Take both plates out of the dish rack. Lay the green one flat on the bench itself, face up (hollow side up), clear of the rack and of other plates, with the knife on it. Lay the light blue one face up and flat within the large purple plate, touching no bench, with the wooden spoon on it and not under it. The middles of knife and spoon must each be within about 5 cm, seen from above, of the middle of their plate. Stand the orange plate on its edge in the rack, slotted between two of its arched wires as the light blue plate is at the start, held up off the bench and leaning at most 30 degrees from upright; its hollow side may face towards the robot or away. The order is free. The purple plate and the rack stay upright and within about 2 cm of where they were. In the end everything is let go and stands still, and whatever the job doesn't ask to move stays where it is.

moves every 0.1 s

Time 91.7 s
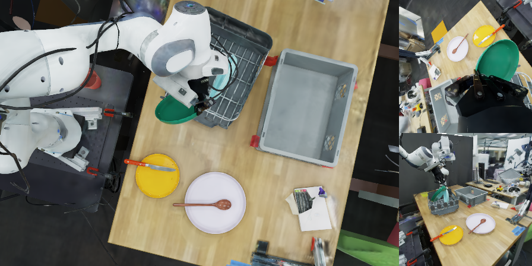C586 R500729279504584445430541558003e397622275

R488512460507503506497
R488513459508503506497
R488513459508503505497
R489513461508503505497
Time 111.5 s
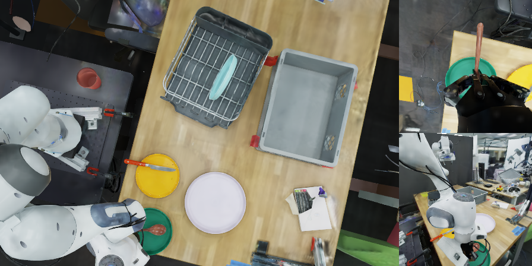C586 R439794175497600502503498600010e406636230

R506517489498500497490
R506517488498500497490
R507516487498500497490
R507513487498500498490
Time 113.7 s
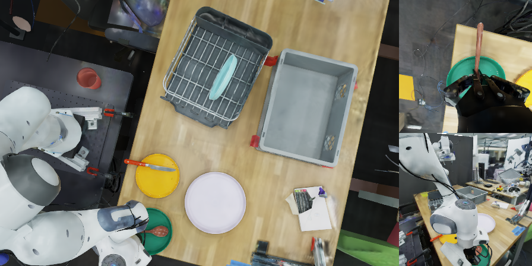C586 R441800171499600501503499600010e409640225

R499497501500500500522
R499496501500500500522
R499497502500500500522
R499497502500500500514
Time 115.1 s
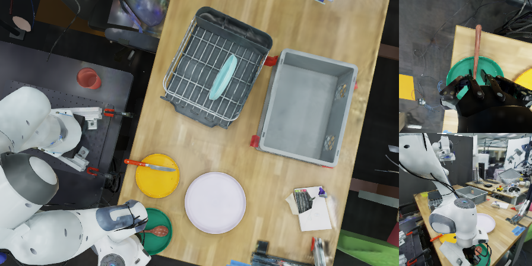C586 R441799172499600501503499600032e408640226

R500473500
R511461512500495501500
R521452525501490504500
R527456535501487505500
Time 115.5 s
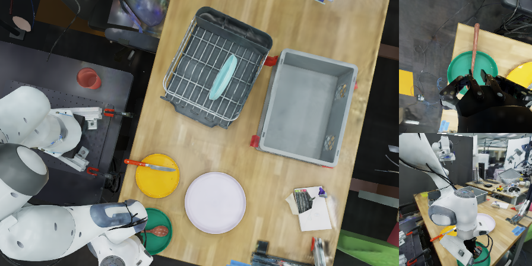C586 R444791173500600500499500600032e405635231

R529463540501488506500
R526472539500489506500
R522478536500490507500
R520481534499490507500
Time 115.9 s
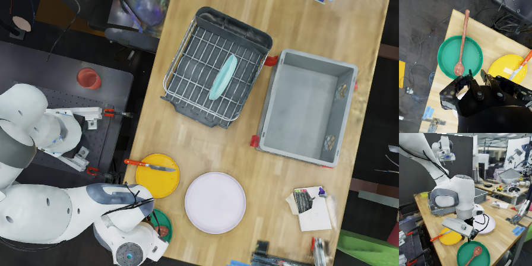C586 R456780186497600501482499598032e403629241

R520482532498490507500
R521482533497490507500
R521482535496490507500
R521482535496491507500
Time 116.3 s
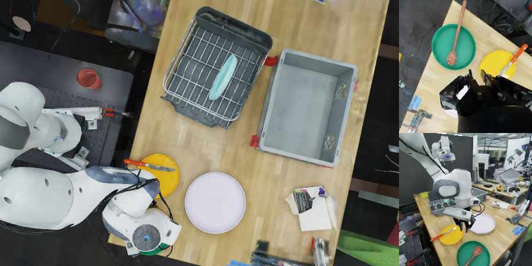C586 R463776197492600498470500595032e403627247

R521481536495491507500
R521481536495490507500
R522481535494490506500
R522481535493490506500
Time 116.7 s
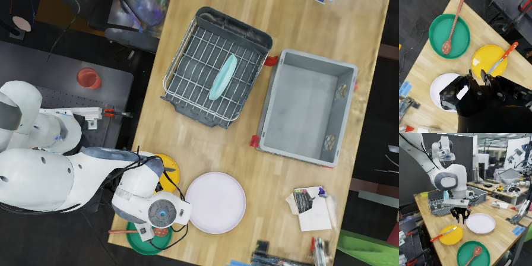C586 R470771209489599493458502591032e402625253

R523482535492490505500
R523482534492490505500
R524482534491490505500
R524482533490491504500
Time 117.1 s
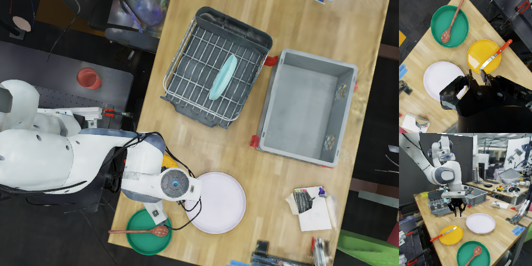C586 R477766221487598486446505584032e401624258

R524482533489491503500
R524482533488491502500
R525482534488490502500
R525482534488490501500
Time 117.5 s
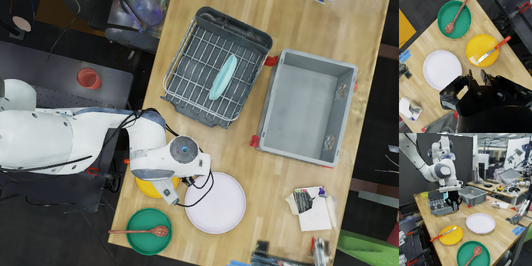C586 R483762233489596476436512576032e400623262

R525482534488491500500
R526482534487491499500
R526483533487491498500
R526483534487491497500
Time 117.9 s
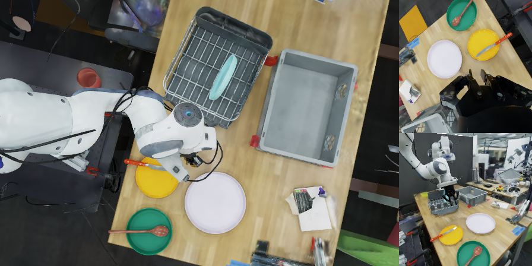C586 R489758245494594466427519565032e400623266

R527483535487491496500
R527483535487491495500
R527483536487491494500
R527484537487492493500
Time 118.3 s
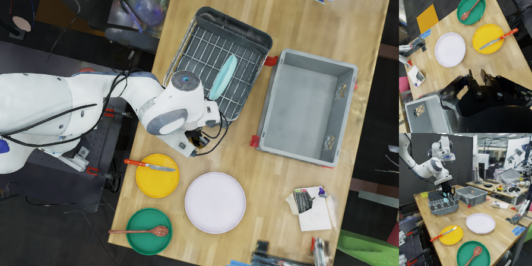C586 R495754256502591458421527555032e400623269

R528485537488492492500
R528486538488492491500
R529488538489492490500
R529489539489492490500
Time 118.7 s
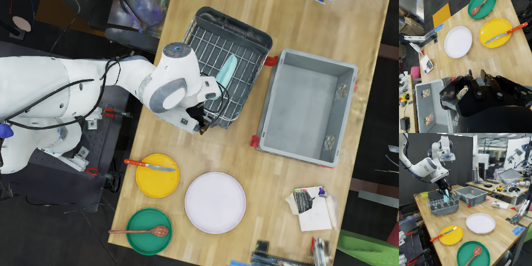C586 R501749270516585450418539541032e400623273

R530491540490492489500
R530492542491492489500
R530493542491493488500
R530494543492493488500
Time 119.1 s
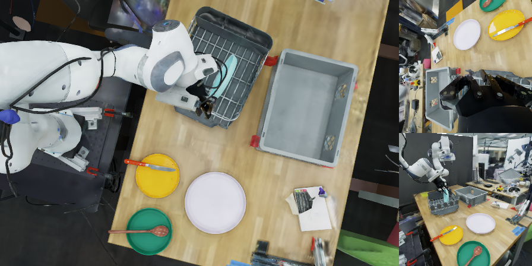C586 R507745282529579446418550528032e401623276

R530495545493493487500
R529495546494493487500
R528496547494493486500
R527496548495493485500
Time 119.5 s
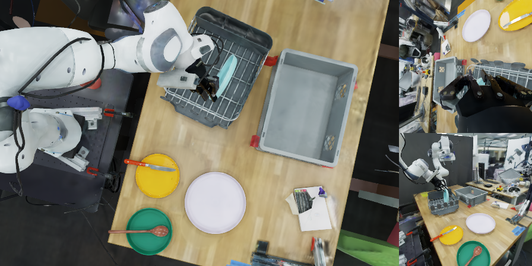C586 R512743295543572446422560517032e403625279

R526497548496493485500
R525498549497493485500
R524499550498493485500
R523500547498493486500
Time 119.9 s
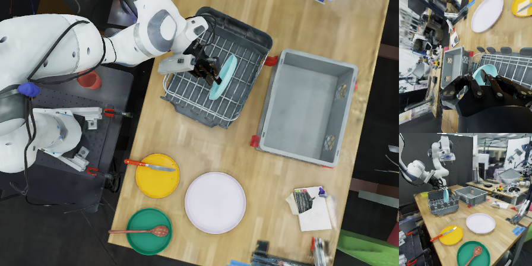C586 R516741309557565450428569508032e405626283

R520502537499495488500
R519505532499497489500
R518507528500498490500
R517508526500498491500
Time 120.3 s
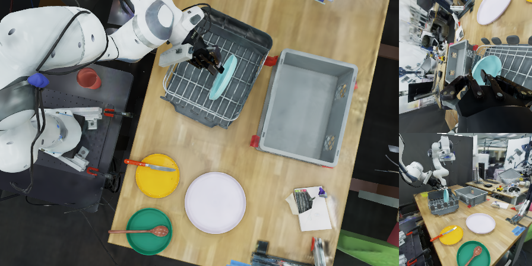C586 R518742317564560453433574503032e407628286

R516508524500498492500
R514508522500499492500
R514507519500499493500
R513506518500499493500
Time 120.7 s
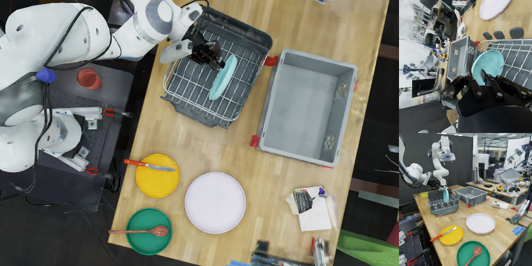C586 R519743321568558454436577501032e409630287

R513506518501499493500
R512505517501499493500
R512505516501500494500
R511505513500500494500
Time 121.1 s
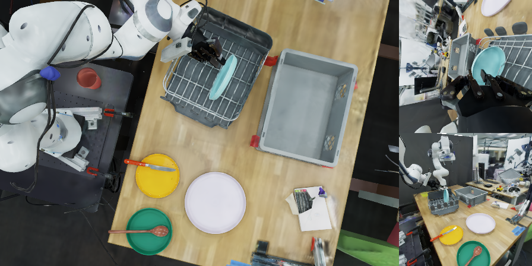C586 R520744324570556456438578500032e410630288

R511504511500501495500
R510504510500501495500
R510503509501501495500
R510503509501501495500
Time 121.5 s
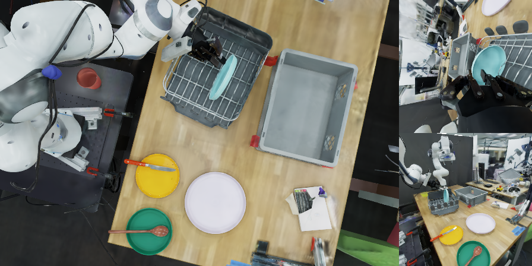C586 R520744325570556456438578500032e410631289

R509503508501501496500
R508504507500501497500
R506504505
R504502503
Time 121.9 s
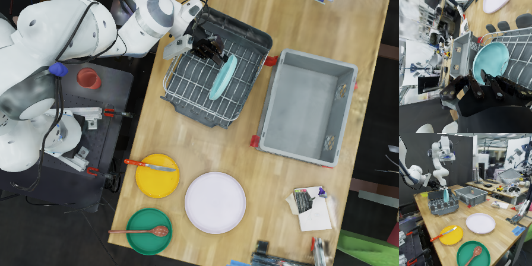C586 R522745327572553455441581501032e412632290

R502501500
hold
R499498498
R499498498
R499498498
R499498498
R499498498
R498498499
R498498499
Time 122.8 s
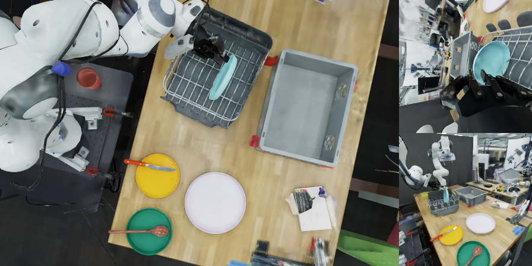C586 R523745327572553455441581501032e413633291

R498498500
R505502496500499500494
R510506492500499499494
R513509491
R513513492
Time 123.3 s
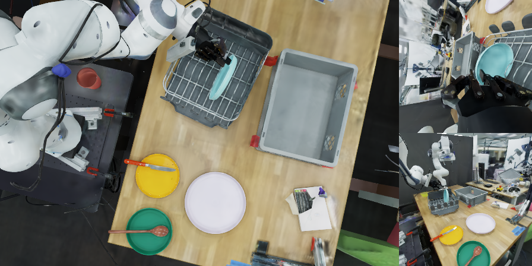C586 R525744324573551454442582500026e413633290

R512516495
R512517498
R511515501
R511514501
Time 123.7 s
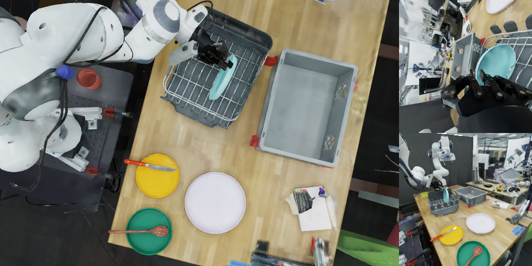C586 R527746322573550454443582499026e415634291

R512514501
R512515500
R513515500503500502500
R511514501503500502500
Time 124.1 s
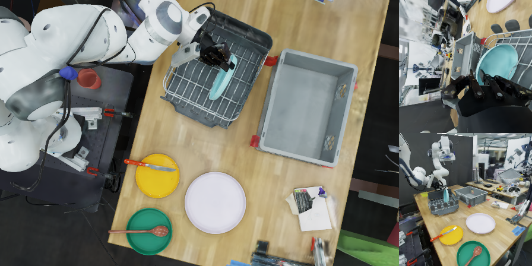C586 R529747321573551454443582499026e416635291

R509513502
R507512503
R506511503
R506510503
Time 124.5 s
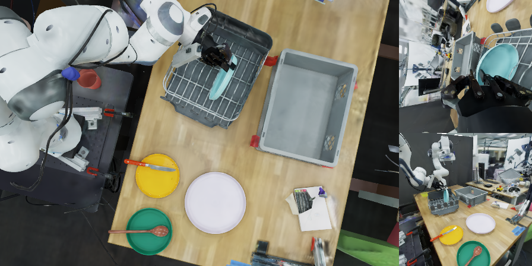C586 R529748321573551454443582499026e417635291

R506510503
R505509502
R504507502
R502504502
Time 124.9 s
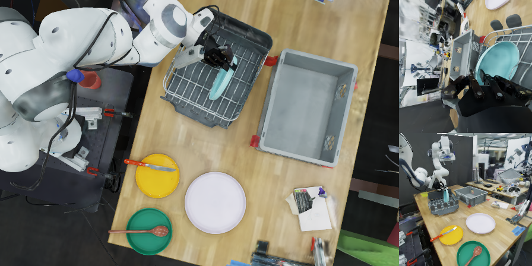C586 R531750321572553455441581501026e418637291

R500501503
R499499502
R498498501
R498498500
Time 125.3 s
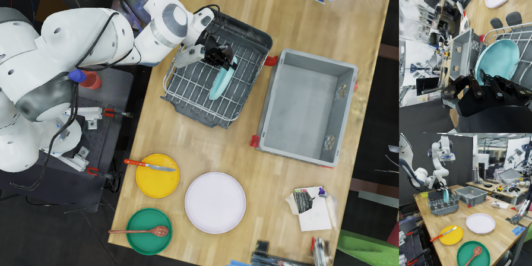C586 R531751322572553456441581501026e419637291

R499498499
R499498498
R499498498
R499498498
R498498499
R498498499
R498498499499500499474
R498497499499500499474
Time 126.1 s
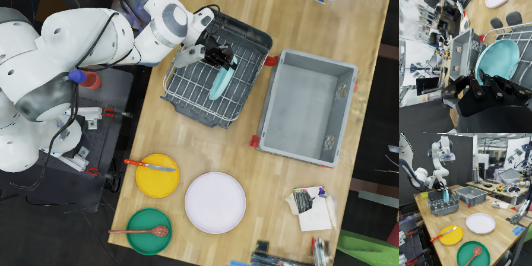C586 R531751322572553456441581501018e419637291

R498497498499500499477
R498497498499500500486
R498497498499500500495
R499497499
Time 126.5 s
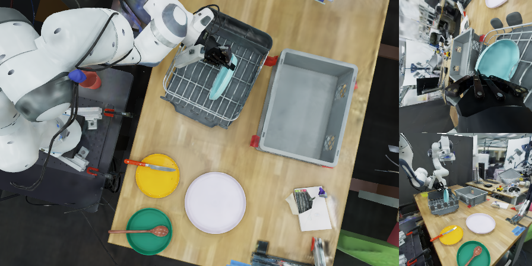C586 R531751322573553456441581501003e419637290

R498497499
R498498499
R499499499
hold
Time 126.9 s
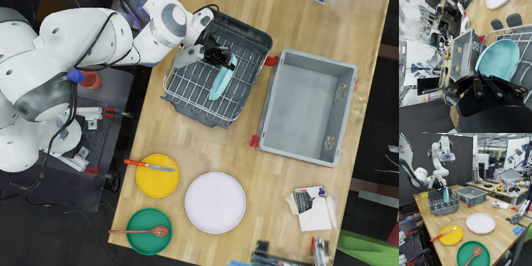C586 R531750322573552455442581500003e418636290

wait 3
R501489500
R502477499
R503467499
R502461498
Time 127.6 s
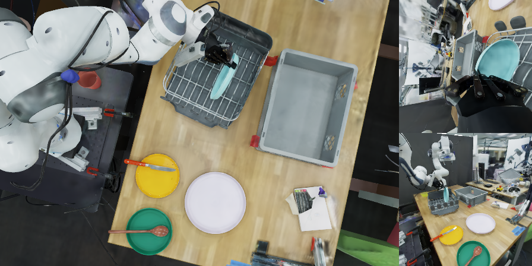C586 R532745322573551456442582499003e417635290

R501454490502505504497
R500449482504510507497
R500455470505512508497
R503463464506513508497
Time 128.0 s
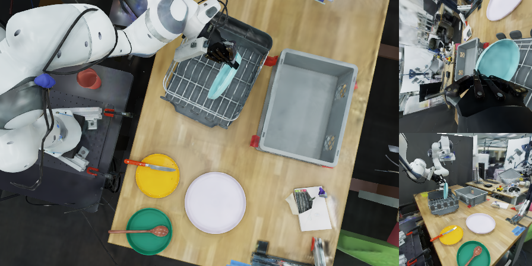C586 R531730316566556451439579507003e410629286

R504474461506512508497
R504484458506512509497
R505490457506512509497
R505493458506512508497
